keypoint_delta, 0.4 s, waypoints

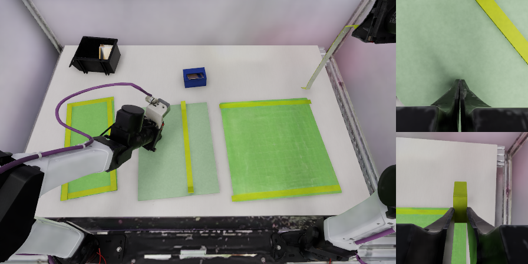R 404 379 475, -8 51 86, 100 0 9, 16. L -126 686 335, 41 67 62, 83 0 -55, 0. Camera 709, 1 89 45, 100 -1 0

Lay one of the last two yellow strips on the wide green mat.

R504537463517508497486508494 L497509494495513490495513490
